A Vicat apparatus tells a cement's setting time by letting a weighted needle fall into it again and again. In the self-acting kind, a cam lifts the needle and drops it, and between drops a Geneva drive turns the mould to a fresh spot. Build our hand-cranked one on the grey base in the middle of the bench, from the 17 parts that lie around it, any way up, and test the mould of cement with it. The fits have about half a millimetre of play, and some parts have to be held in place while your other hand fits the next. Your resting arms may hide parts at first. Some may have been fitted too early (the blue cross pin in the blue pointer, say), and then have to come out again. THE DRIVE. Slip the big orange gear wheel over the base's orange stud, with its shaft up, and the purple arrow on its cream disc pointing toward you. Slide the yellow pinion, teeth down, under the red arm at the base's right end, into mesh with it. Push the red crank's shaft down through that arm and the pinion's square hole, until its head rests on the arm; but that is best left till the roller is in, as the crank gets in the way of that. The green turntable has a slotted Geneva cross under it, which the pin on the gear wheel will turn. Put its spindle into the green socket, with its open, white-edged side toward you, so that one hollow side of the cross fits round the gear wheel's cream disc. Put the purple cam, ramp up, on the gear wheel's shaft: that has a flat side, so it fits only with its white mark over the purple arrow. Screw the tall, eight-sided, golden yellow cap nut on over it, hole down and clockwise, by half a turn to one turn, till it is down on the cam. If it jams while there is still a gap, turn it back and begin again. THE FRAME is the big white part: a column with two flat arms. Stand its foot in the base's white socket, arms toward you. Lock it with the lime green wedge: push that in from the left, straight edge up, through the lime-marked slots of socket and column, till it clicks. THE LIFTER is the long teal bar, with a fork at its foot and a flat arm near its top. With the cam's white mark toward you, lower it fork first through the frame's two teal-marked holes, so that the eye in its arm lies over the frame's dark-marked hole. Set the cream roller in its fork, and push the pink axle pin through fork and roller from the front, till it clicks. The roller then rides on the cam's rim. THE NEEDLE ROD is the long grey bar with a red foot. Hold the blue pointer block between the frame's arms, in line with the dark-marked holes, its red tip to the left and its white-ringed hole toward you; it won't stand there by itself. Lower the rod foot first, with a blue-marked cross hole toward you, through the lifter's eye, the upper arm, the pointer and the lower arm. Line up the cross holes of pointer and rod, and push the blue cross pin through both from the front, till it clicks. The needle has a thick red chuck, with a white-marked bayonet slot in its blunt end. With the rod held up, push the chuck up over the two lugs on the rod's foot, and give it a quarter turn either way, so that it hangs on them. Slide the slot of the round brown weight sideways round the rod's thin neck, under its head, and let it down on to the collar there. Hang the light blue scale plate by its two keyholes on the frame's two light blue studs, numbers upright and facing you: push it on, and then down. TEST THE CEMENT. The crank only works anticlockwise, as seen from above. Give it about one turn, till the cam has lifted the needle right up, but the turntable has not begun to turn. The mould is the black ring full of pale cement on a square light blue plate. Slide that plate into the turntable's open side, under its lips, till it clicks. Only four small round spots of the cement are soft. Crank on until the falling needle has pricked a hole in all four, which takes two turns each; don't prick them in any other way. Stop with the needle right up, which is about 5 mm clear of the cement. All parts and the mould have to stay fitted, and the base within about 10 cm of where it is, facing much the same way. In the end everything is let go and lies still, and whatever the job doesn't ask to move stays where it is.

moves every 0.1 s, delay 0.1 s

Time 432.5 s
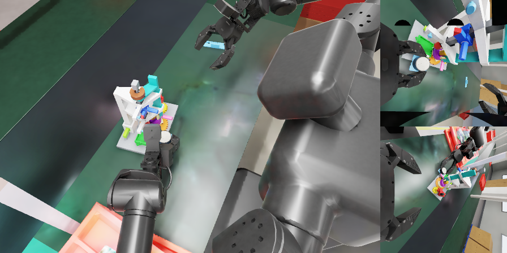C558 R509674429437571468455500589107e630596430 L478706371501566575600499500055e478647238

L495501502
L496501502
L496502502
L494502502
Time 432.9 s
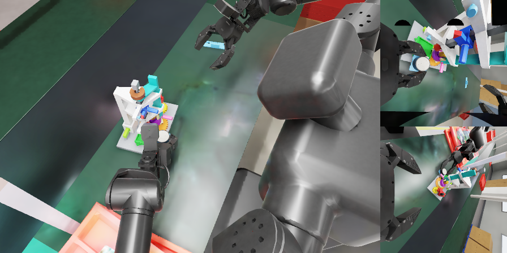C558 R509674429437571468455500589107e630596430 L476707372501566576600499500055e478647239

L494501501
L494500501
L493500502
L495500502
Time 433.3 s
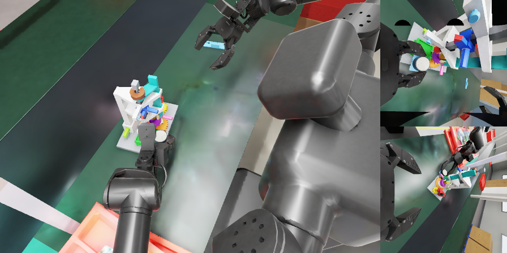C558 R509674429437571468455500589107e630596430 L474707373501566575600499500055e477647240

L498500501
L500499500
hold
L497500500500500500514
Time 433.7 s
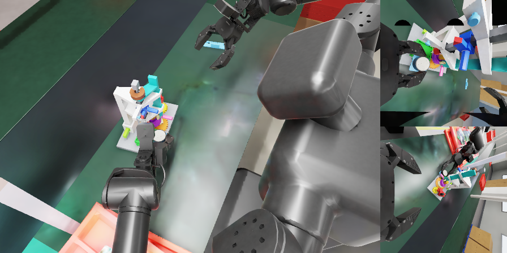C558 R509674429437571468455500589107e630596430 L474707373501566575600499500055e477647241

L494499501
L491499502
L491500502500500500493
L491500502500500501490
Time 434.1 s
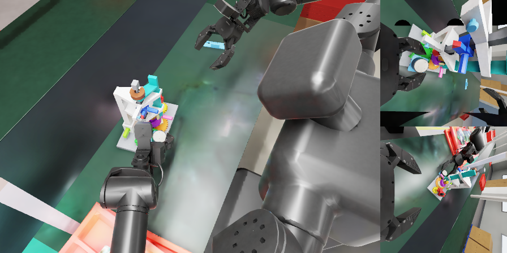C558 R509674429437571468455500589107e630596430 L472707374502565576600498499066e477647241

L488501501500499501491
L490502499
L492502498
L496501499
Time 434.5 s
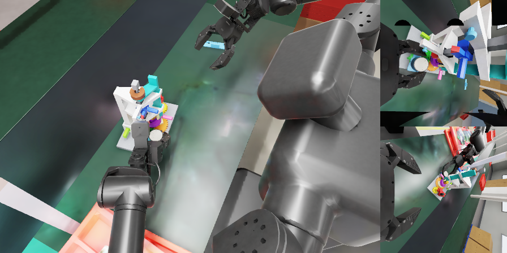C558 R509674429437571468455500589107e630596430 L470707374502565576600499499057e476647242

L496501499
L496501498
L497501498
L497501499
hold
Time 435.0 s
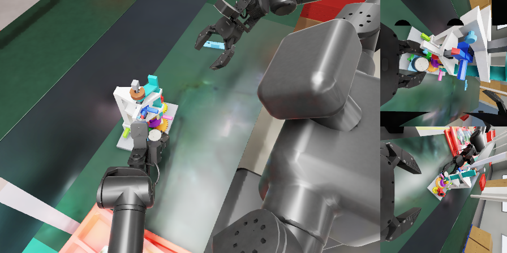C558 R509674429437571468455500589107e630596430 L469707374501565576600499499057e476646242

hold
hold
L500500500500500500513
L500500500500500500513
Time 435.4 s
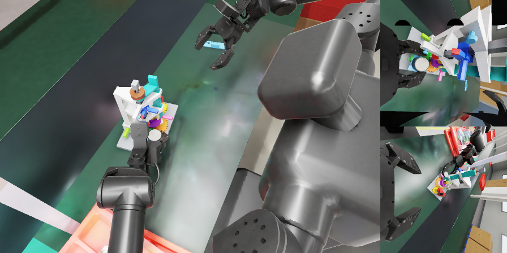C558 R509674429437571468455500589107e630596430 L469707374501565576600499500059e476646242

L501500500500500500510
hold
L502499500
L502499500
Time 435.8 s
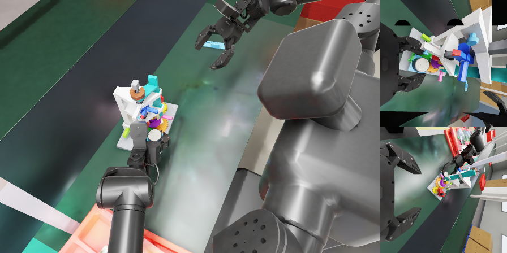C558 R509674429437571468455500589107e630596430 L469707374501565576600499500069e476646241

hold
L501495495
L500491489
L499482480
L500476473
L499484484
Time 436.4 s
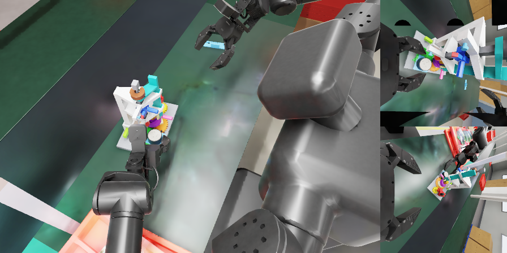C558 R509674429437571468455500589107e630596430 L469701366501566575600499500069e476643236

L500494496
L502499501
hold
hold
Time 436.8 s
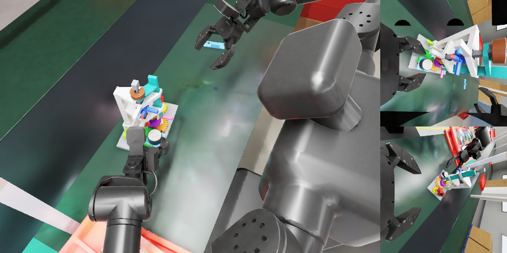C558 R509674429437571468455500589107e630596430 L469700365501565576600499500069e477640231

hold
R495507487500504501460 L503493489499499500539
R491513475500508501460 L506487477499498500539
R492518464499508499460 L506483472499498500530
R495512475499505499460 L506490483499499500513
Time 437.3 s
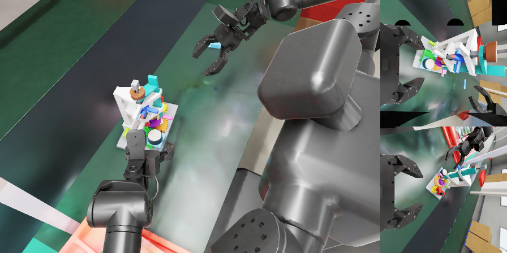C558 R506677424434570474463499593081e629597430 L470696359499566575600499502100e477637227

R494512474498504500460 L505489483
R492515473499508500460 L507486476499498500500
R491518462499508500466 L506484472498497500500
R495512473499504500480 L506489483
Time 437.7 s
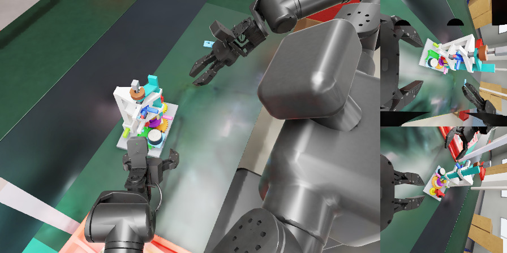C558 R502683413430570484476498597026e625599432 L473690349497568573600499505108e480630218

R495512473498504500491 L504490482499499500500
R491515473500509500500 L506487476499498500500
R491518462498508500500 L506483473499498501500
R495512472498504500500 L506489483
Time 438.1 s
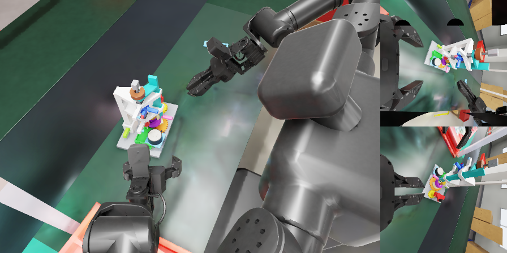C558 R499687405429569490485498599018e619603435 L475686341496569572600499507108e483623211

R496513474499505499500 L505489483499499500500
R491515471499508500500 L507486476498498499500
R491518460498507500500 L505483473499497501500
R496514473498504499500 L503489484
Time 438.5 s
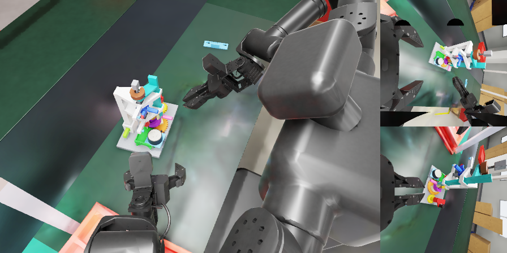C558 R495693394427569500498498600018e607610438 L477680331493570571600499510108e488611203

R496514473498505499500 L506491482499499500500
R492515473500509500500 L507487476498498499500
R492519461498508500500 L507484472498498500500
R495514473498504500500e476529493 L505488484
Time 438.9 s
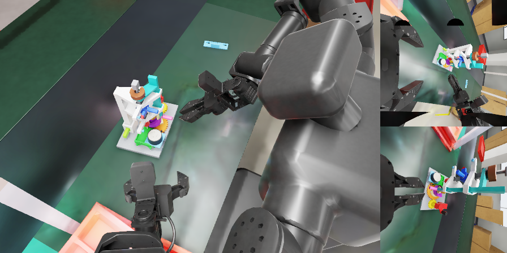C558 R492699384427568508510499600018e594621438 L479675322492572569599499512108e495601198

R495514474499504500500e478531489 L503497494
R491515474500509500500
R490516464499508500500
R493511474499505500500
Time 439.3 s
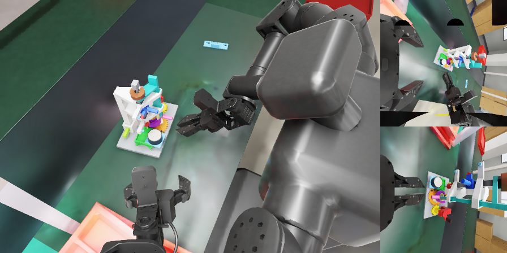C558 R490704374429568515520499598018e582633433 L480674321492572569599500513108e498596196

R492509482499503500500
R489509488500504501500
R488508487499504501500
R491507489
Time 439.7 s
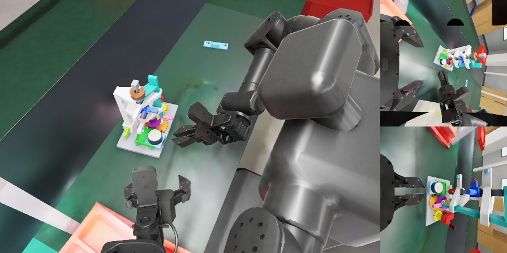C558 R486708369429568519525500597018e575641427 L480674321492572569599500512108e498596196

R492504495
R493503500e500506495
R492502501e500505496
R493503501
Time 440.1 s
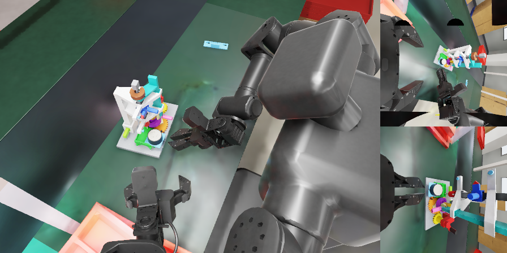C558 R484709368429568519526500597018e573644425 L480674321492572569599499512108e498596196

R492503500
R492502500
R494500500
R497499499
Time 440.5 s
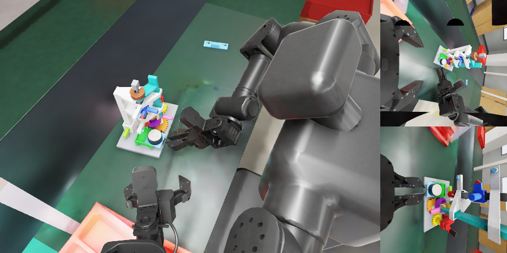C558 R481711369429568519526500597018e572644424 L480674321492572569599499512108e498596196

hold
hold
hold
hold
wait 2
